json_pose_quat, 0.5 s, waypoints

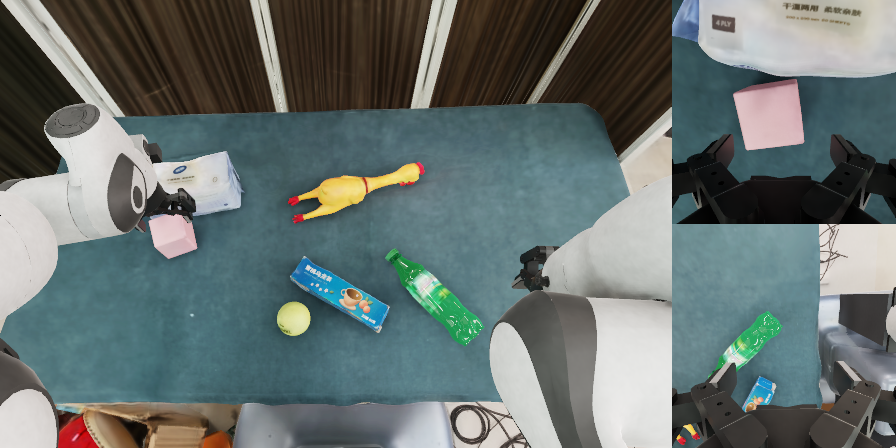R 335 -259 306, 1 1 -100, -100 2 -1, 85. L 560 353 118, 2 3 -100, 25 -97 -3, 85. Camera 208 -25 866, 43 4 -90, 3 -100 -3
{"right": {"position": [0.335, -0.259, 0.306], "rotation": [0.007, -0.699, 0.715, -0.003], "gripper": 0.085}, "left": {"position": [0.560, 0.353, 0.118], "rotation": [0.015, -0.992, -0.125, -0.011], "gripper": 0.085}}

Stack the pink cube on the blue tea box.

{"left": {"position": [0.567, 0.368, 0.121], "rotation": [0.000, -0.979, -0.202, -0.001]}}
